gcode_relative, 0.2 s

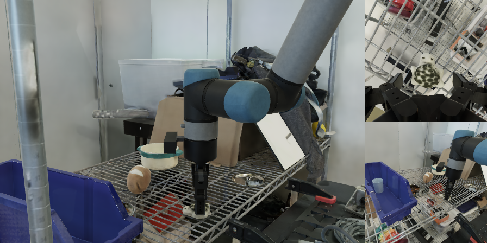R 507 44 31, 0 0 -100, 64 -77 0, 82. Camera 61 604 368, 65 -73 -20, -75 -67 0

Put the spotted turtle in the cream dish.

G91 G1 X-0.3 Y-0.1 Z0.7 A0.0 B0.0 C0.0 S82.0
